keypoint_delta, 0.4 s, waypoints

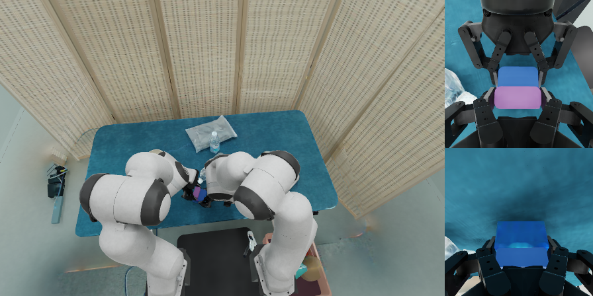R -92 1188 468, -60 79 14, -23 0 -97, 60. L -123 1147 475, 41 90 -10, -23 0 -97, 58. Camera 1217, 1 84 55, 100 -1 0

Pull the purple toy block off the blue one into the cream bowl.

R500500501491500460510500538 L499469501509500538491500460
